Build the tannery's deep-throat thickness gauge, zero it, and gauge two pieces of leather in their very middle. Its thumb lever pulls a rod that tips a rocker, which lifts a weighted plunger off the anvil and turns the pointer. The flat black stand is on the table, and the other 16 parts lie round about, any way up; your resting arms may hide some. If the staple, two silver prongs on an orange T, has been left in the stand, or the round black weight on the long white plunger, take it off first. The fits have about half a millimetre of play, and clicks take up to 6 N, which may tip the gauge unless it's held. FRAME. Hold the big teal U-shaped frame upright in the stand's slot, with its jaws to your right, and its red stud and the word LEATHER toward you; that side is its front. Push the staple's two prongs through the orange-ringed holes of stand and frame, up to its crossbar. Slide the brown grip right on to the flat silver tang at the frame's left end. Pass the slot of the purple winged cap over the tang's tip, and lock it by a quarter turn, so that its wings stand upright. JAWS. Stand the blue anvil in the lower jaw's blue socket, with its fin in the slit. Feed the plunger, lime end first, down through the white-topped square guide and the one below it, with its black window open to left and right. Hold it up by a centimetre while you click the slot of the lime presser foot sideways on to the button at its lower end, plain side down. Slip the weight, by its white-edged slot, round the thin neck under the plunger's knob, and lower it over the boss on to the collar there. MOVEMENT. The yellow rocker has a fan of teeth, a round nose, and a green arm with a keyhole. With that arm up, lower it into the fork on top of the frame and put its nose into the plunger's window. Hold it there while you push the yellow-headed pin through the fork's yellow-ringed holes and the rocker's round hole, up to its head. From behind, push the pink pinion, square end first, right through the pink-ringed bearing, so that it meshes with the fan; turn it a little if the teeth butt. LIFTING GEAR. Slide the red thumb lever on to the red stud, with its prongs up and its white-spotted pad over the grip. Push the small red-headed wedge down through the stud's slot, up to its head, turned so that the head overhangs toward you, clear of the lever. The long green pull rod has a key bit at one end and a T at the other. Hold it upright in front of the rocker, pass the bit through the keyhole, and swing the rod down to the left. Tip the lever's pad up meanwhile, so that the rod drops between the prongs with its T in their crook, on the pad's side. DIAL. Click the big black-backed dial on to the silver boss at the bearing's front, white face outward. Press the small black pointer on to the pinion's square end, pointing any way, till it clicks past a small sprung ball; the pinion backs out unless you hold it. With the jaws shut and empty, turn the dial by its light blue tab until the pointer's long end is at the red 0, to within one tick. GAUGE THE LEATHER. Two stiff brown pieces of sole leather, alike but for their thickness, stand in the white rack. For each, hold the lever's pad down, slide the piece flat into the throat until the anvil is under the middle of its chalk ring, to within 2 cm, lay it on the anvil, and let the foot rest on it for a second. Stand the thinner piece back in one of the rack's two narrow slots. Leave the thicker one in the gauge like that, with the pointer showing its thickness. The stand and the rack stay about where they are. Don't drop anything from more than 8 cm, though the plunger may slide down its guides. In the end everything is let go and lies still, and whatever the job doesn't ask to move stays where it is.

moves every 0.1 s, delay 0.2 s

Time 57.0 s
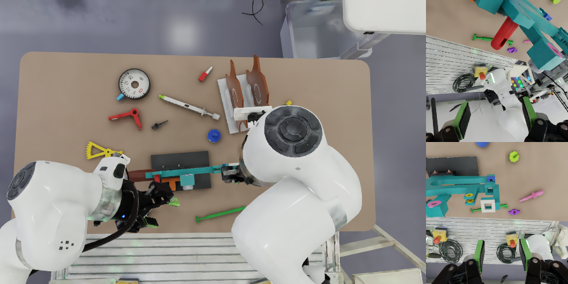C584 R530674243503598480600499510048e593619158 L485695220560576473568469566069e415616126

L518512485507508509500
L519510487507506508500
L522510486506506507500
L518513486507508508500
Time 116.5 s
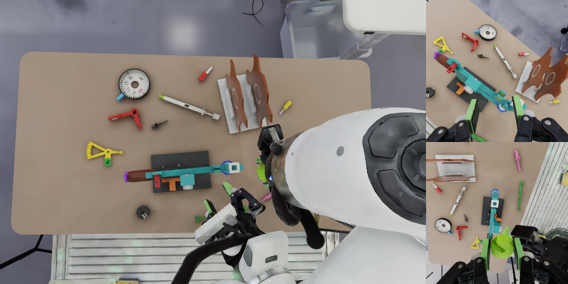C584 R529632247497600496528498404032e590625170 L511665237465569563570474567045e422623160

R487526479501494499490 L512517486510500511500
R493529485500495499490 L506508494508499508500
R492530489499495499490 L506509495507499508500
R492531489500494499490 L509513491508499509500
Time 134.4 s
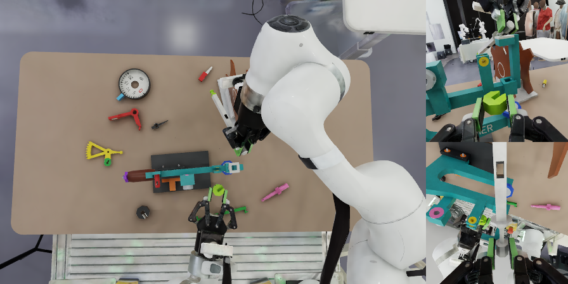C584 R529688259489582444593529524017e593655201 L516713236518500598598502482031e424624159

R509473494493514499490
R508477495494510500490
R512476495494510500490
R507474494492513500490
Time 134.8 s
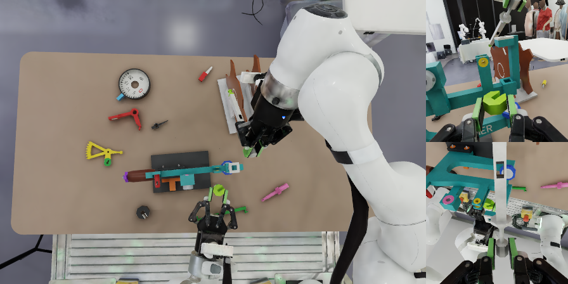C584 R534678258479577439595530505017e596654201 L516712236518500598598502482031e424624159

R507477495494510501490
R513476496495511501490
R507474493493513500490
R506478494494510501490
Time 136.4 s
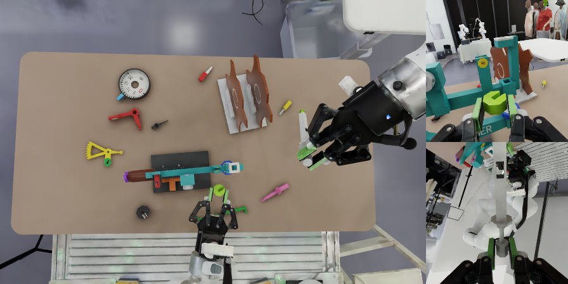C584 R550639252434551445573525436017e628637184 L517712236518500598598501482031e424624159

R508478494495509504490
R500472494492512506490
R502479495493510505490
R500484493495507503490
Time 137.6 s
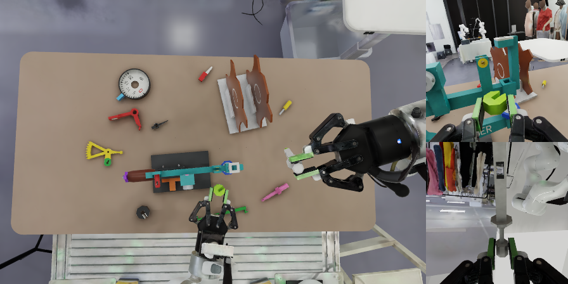C584 R538626249405514472530512405017e635623153 L517712236518500598598501482031e424624159

R480512498494507508490
R482512497496505507490
R485502502495506508490
R481509499494507508490
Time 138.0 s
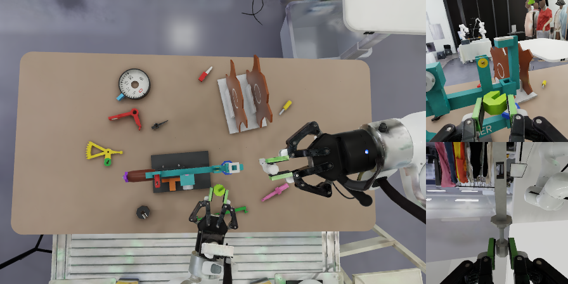C584 R531629250402502481519507402017e638623150 L517712236518500598598501482031e424624159

R486512497496505506490
R493505500498503505490
R494506500498502504490
R493506500498502504490
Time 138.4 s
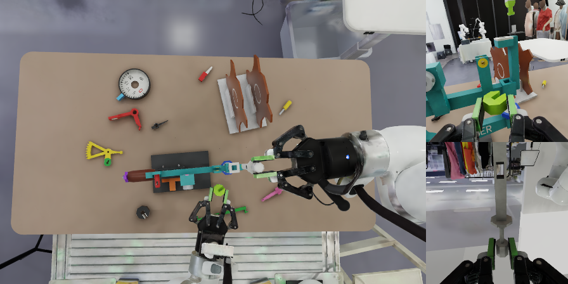C584 R525633250401492489511501401017e640624149 L517712236518500598598501482031e424624159

R496502499
R499502499
R501503500
R500506499
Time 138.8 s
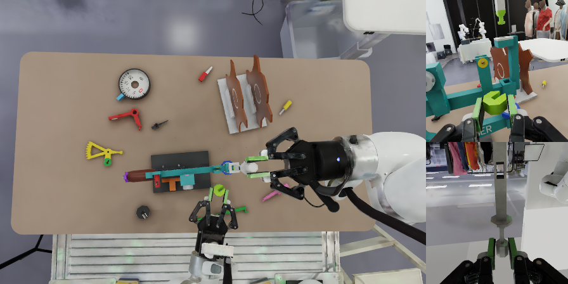C584 R523636250401489491509500400017e640624150 L517712236518500598598501482031e424624159

R499506498
R499503499
hold
hold
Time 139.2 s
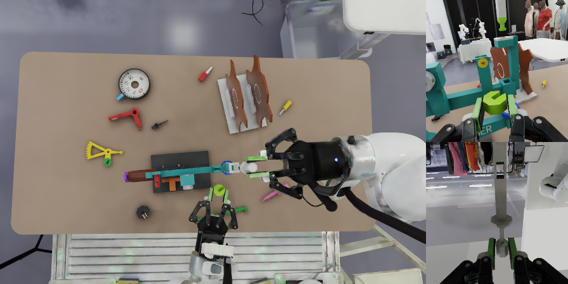C584 R523638250401489491509500400017e641625150 L517712236518500598598501482031e424624159

R499498499
R499498499
hold
hold
hold
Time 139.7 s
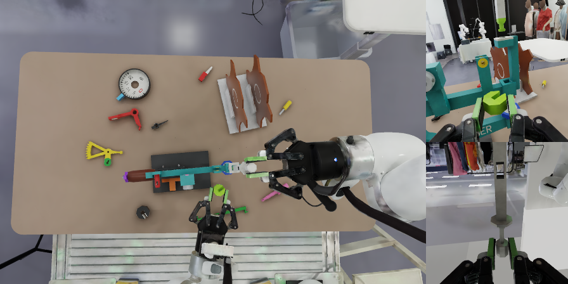C584 R523638249401489491509500400017e641625150 L517712236518500598598501482031e424624159

R499503500501500499490
R499506499
R499507499
R499505499
R499503500
R499503500
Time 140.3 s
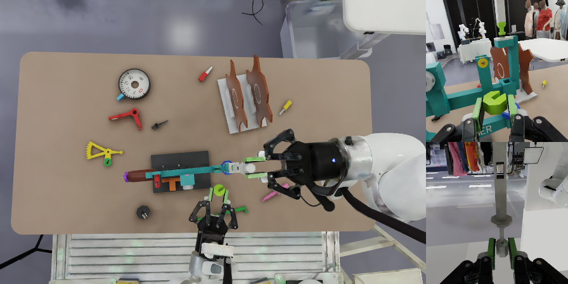C584 R523640249401490491509501400017e641625151 L517712236518500598598501482031e424624159

R500504500
R500506500
R500507500
R500505500
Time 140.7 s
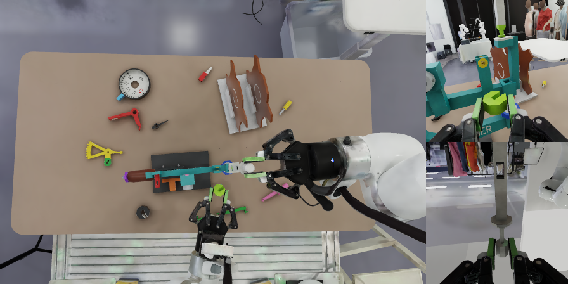C584 R522641249401490491509501400017e641625151 L517712236518500598598501482031e424624159

R500502499
hold
hold
R500509500 L500510499
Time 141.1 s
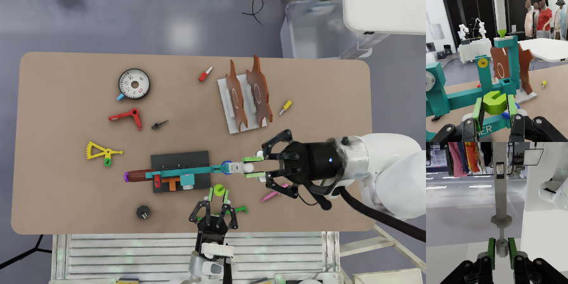C584 R522642249401490491509501400017e641625151 L517712236518500598598501482031e425624160

R500518500 L500520498
R500526500 L501529502
R500525500 L501529507501500499490
R500514500 L502517507
R500513500 L504507512
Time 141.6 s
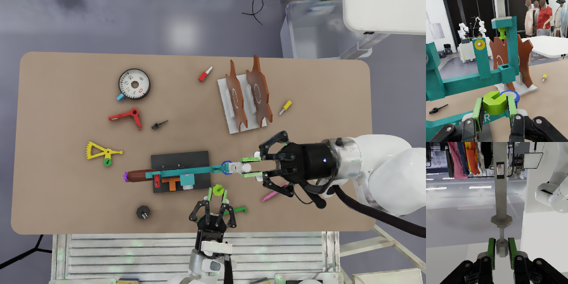C584 R522651249401490491509501400017e641626153 L516722237517500599599501483031e428629167

R500513500 L505500515
R500517500 L504503518
R500510500 L502505512
R500506500 L503501508
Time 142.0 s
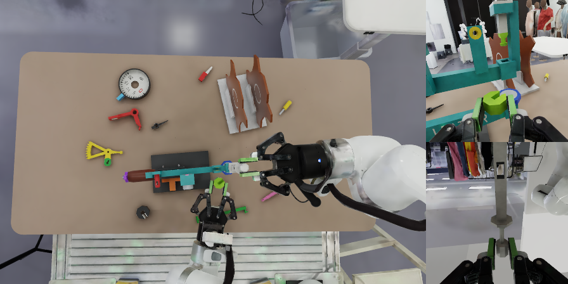C584 R522656249401490491509501400017e642627155 L517724241517499599599501483031e429632172

R500507500 L503498507
R500508500 L502499509
R500507500 L501501509
R500505500 L502501507501500500490
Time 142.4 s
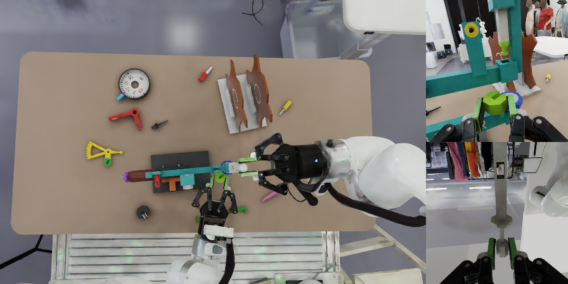C584 R522660249401490491509501400017e642627156 L518725245517499599599501483031e429634175

R500507500 L502500504
R500507500
R500505500
R500502499
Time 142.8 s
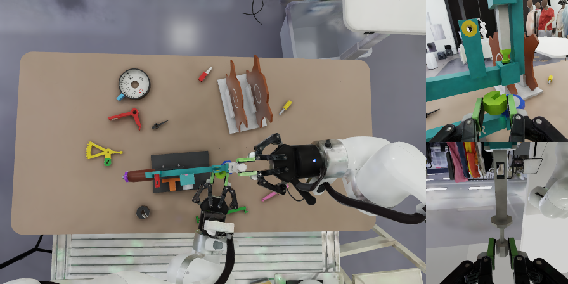C584 R522662250401490491509501400017e642628157 L519725247517498599599501483031e430635176

Le497501503
Le497501503
hold
hold
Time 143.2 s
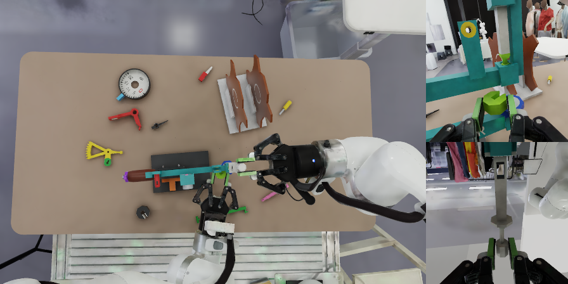C584 R522662250401490491509501400018e642628158 L519725247517498599599501483031e429635176

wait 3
R500508500
R500515501
R500518501
R500514501
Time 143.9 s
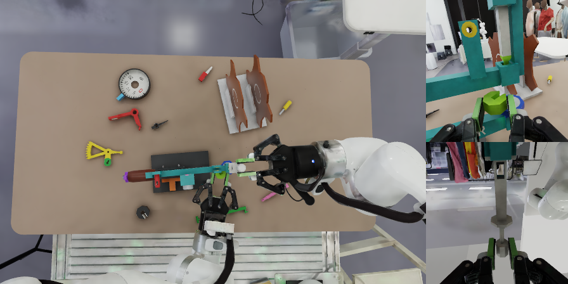C584 R522665249401490491509501400018e642628158 L519725247517498599599501483031e429635177

R500510501
R500508501
R500507501
R500507501
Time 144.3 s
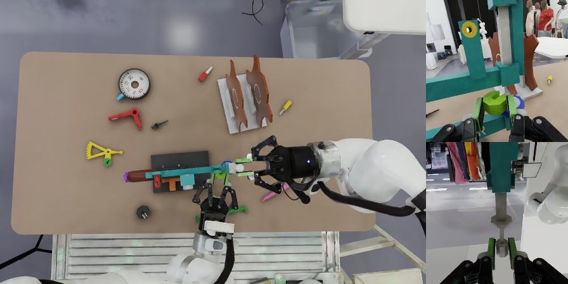C584 R522670249401490491509501400017e643629160 L519725247517498599599501483031e429635177

R500507501
R500506501
R500506501
R500504501
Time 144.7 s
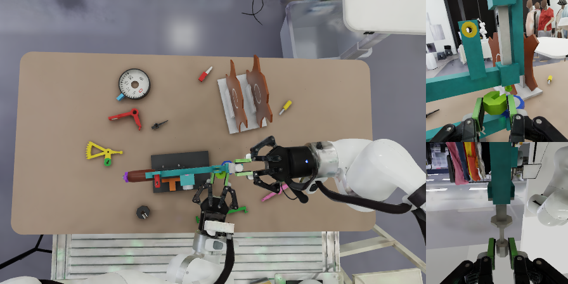C584 R522672249401490491509501400017e643630162 L519725247517498599599501483031e429635177

R500502501
hold
hold
L502499501
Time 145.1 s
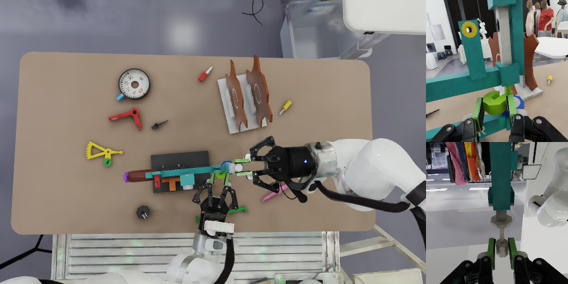C584 R522674249401490491509501400017e643631162 L519725247517498599599501483031e429635177

L504499502499500500490
L504499502
L502500502
L500501501
L502501501
L504500503
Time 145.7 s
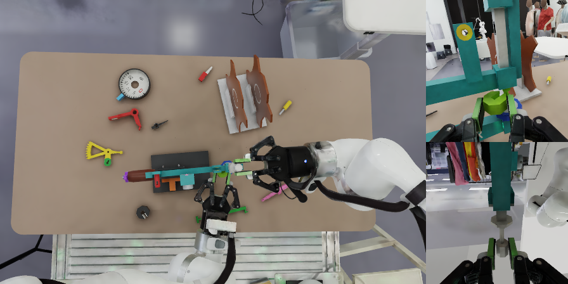C584 R522674249401490491509501400017e643631163 L520725248517499599599501483031e429635177

L506500504
L504501502
hold
hold
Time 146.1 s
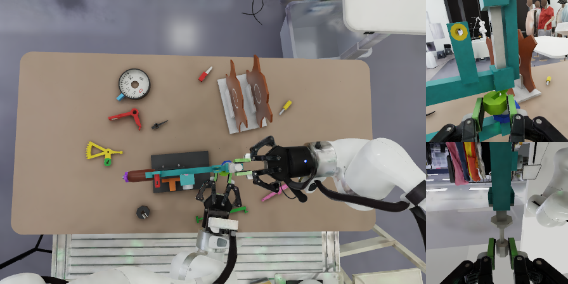C584 R522674249401490491509501400017e643631163 L521725249517499599599501483031e429636178

hold
hold
hold
hold
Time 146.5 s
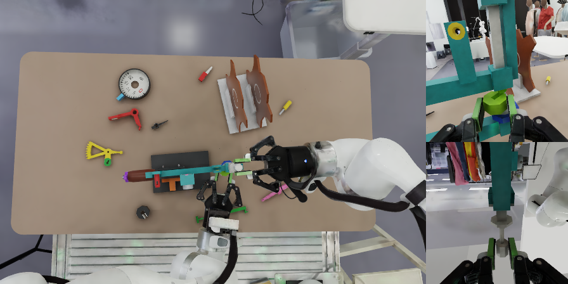C584 R522674249401490491509501400017e643631163 L522725249517499599599501483031e430636178

hold
L502499501
L504499503
L506499504
L508499505499500500490
L508499505
L508499504
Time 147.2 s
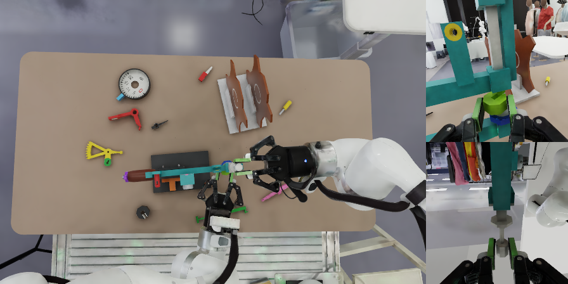C584 R522674250401490491509501400017e643631163 L523725250517500599599501483031e430637178

L505499502
L503499501
L502499500
hold
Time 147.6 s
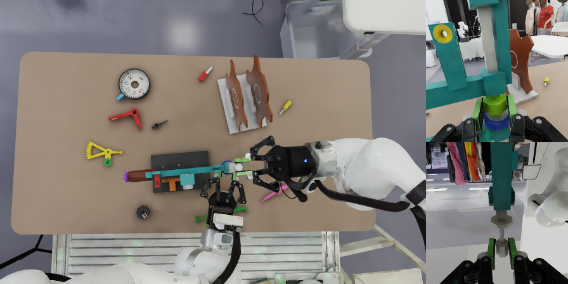C584 R522674250401490491509501400017e643631163 L524725251517500599599501483031e430637179

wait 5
L501499500500500500514
L501499500500500500510
L500499500500500500510
L497503500
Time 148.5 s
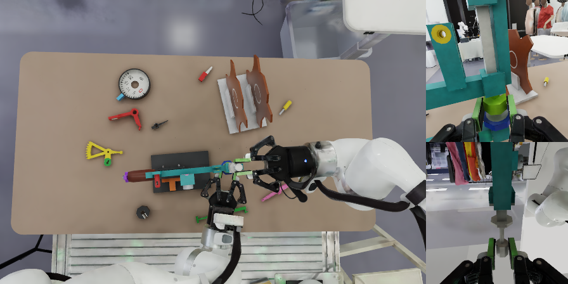C584 R522674249401490491509501400017e643631163 L525724251517499598598501483036e430638179

L496504501
L498502501
hold
hold
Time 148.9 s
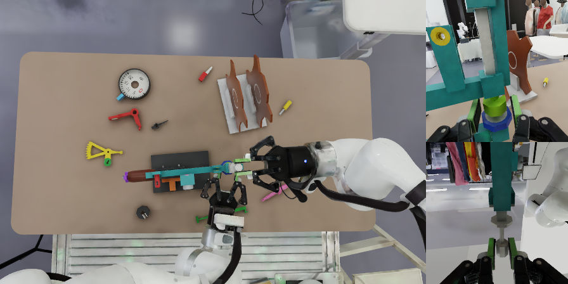C584 R522674249401490491509501400017e643631163 L525724251517500599599501483041e430638179

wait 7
R500502501
R500505501
R500507501
R500508501500501501490
R500505500500501501514
R500502500500501500510
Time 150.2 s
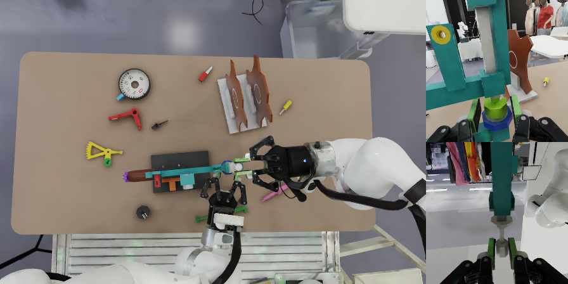C584 R522675250401490491509501400017e643631163 L525725251517500599599501483041e430638179

R499501500500500500510
hold
hold
hold
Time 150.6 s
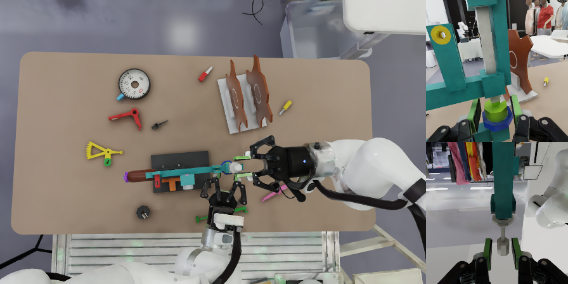C584 R522676250401489492508501400027e644631163 L525725251517500599599501483041e430638179

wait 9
R510501501 L498499491
R519502502 L497499482
R528501505498499497500 L493499477498499499500
R528502506496498495500 L491499479496498499500
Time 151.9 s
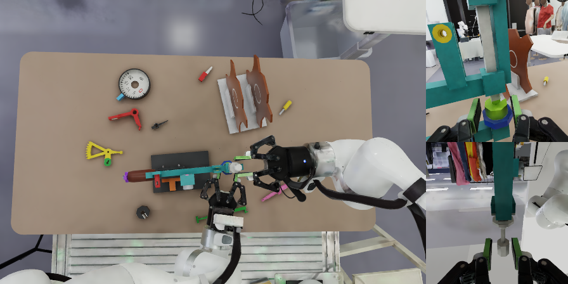C584 R526677250401489492508501400027e644632163 L524725248517501599599501483041e430636178

R527501512495497489500 L486499484493496499500
R528501517495497486500 L483499485490495498500
R518499512497497490500 L488499491493496498500
R517499512499497489500 L484499492491496498514
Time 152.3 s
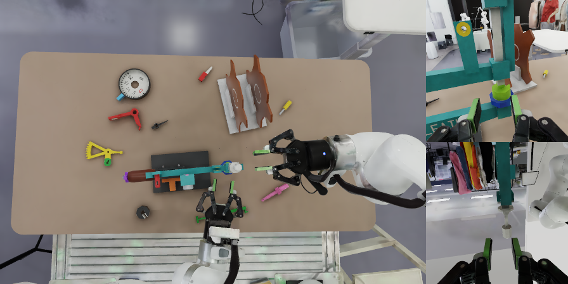C584 R538678256401502489510493401027e644630161 L519725240512510599599497488041e428632173

R521504516499497485500 L476503490487494498514
R519498516499498488500 L480498492490495499511
R517497514500498489500 L481495490491495498500
R521506517501498485500 L476504487486493497500
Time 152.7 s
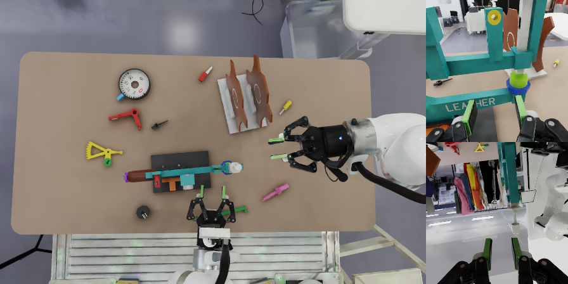C584 R546677262403519486512490401027e640628161 L511724237506523597600493496055e422625164

R530500524503498480500 L467501487483492497500
R527496522504498481500 L469496487484493497500
R525501520505500482500 L469500484484492497500
R526502520505500483500 L468501486484492497500
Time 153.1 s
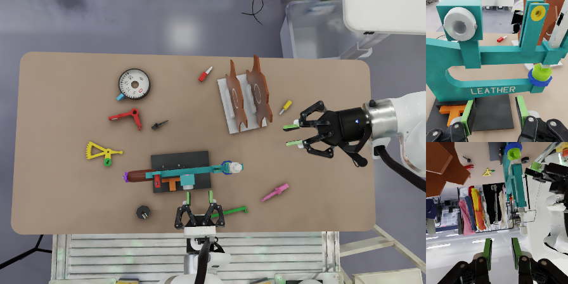C584 R554678269409539485512491401027e636627163 L502726232498541591599488507054e418619149

R524499518505500485500 L469500486484492497500
R520499516505501487500 L469502485483492497500
R514500511504501491500 L469506485483492498500
R510500508503501494500 L470506486483493498500
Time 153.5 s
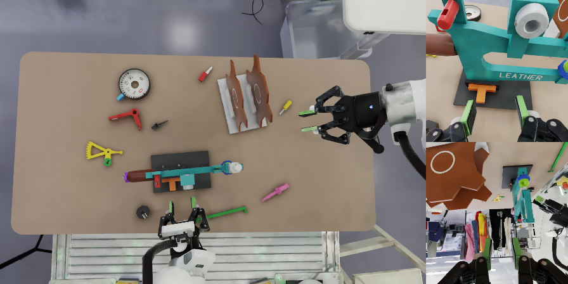C584 R565679278421560490510497401027e632626166 L489726226491561579596486523054e416617123

R504500503 L471509485483493497500
R502500501 L471511485483493497500
L472515485483493497500
L474517486483493497500
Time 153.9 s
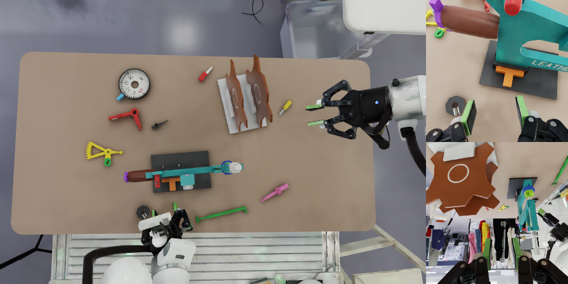C584 R568679281425566494509500400027e630626166 L475730220485581557592489539054e409617117

L485510492490496499500
L489510494492497499500
L490512492491496499500
L486515492489496498500
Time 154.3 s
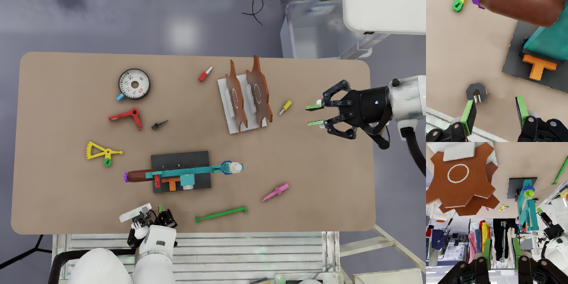C584 R568679281425566493509500400027e630626166 L467734216484589542588493548054e405616118

L493508497494498499500
L496506496496499500500
L496507495495499500500
L493509496494498499500
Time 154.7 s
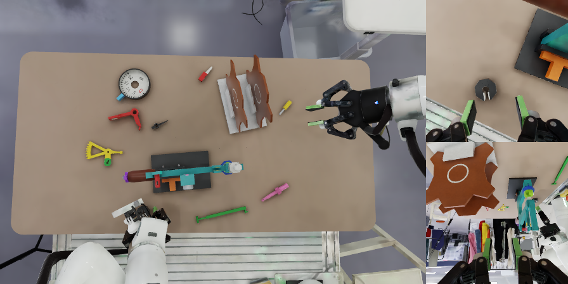C584 R568679281426566493509500400027e630626166 L463738214485593532585496553054e404616121

L494507498495499499500
L496505497497499500500
L497505496497499500500
L496506496496499500500
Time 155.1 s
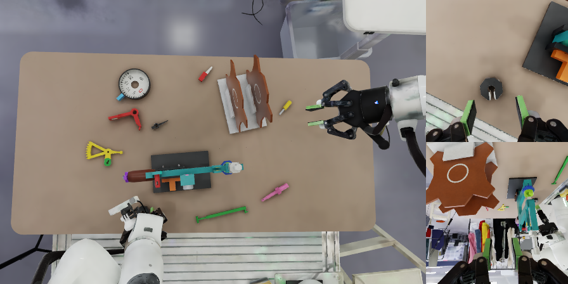C584 R568679281425566493509500400027e630626166 L461741213485596526583498555054e403615122

L496506497496499500500
L498504499
hold
hold
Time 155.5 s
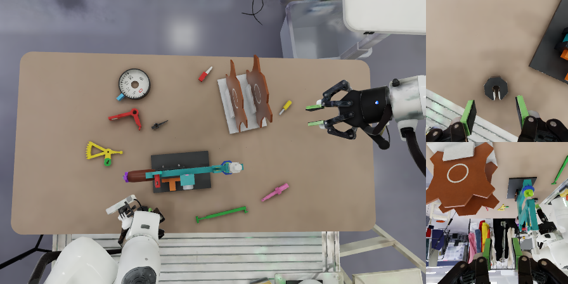C584 R568679281425566493509500400027e630626166 L459743212485596522582500557054e403615123

hold
hold
hold
hold
hold
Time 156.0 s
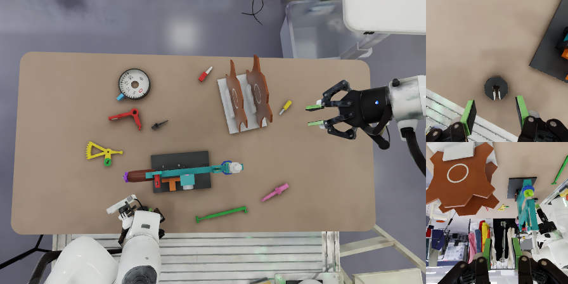C584 R568679281425566493509500400027e630626166 L459743212485597521582500557054e404615124

hold
L498509502
L497516503501500499500
L498515504
L498511503
L499508502501499499500
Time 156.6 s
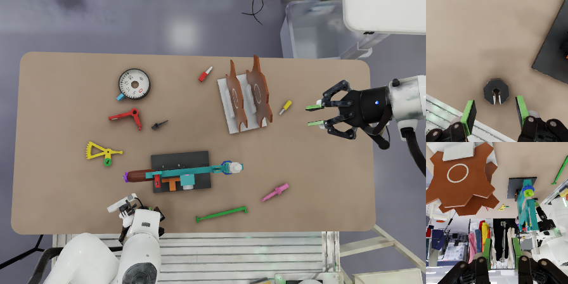C584 R568679281425566493509500400027e630626166 L459748213486597521582500557054e405615127

L499510502
L498510502
L499504502
L500504502
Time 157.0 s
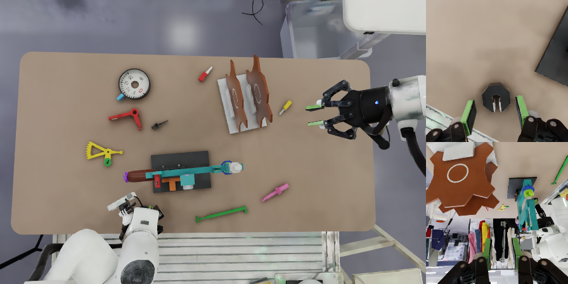C584 R568679281425566493509500400027e630626166 L458751213486597522582499557054e406615130

L500506502
L499508502
L499506502
L500501501
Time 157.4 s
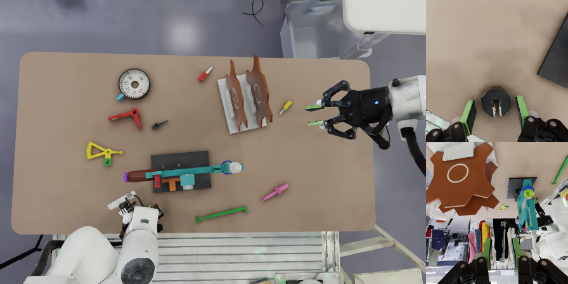C584 R568679281425566493509500400027e630626166 L458753214486597522582499557054e407615132

L500500501
L500500500501500500460
L499500500501500500460
L500500500500500500460
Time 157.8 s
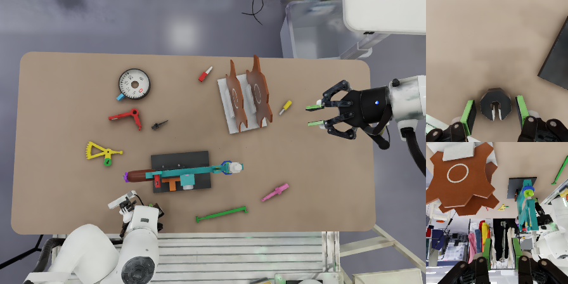C584 R568679281425566493509500400027e630626166 L458754214486597522582499557053e407615133

L499500500500500500460
L499500500500500500460
L500500500500500500460
L500500500500500500460
